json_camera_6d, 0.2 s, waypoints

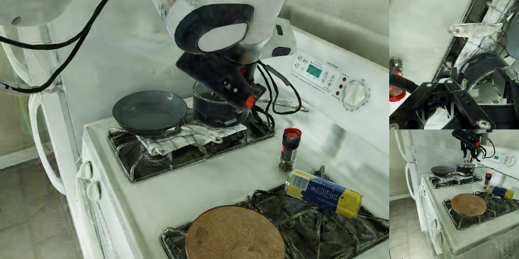R 69 -64 735, -5 47 88, -76 -59 27, 50. Camera 594, 0 -81 -58
{"arm": {"position": [0.069, -0.064, 0.735], "rotation": [-0.652, 0.650, -0.391, -0.757, -0.594, 0.274], "gripper": 0.050}}

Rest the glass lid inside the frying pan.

{"arm": {"position": [0.072, -0.087, 0.773], "rotation": [-0.625, 0.678, -0.386, -0.781, -0.539, 0.317], "gripper": 0.050}}
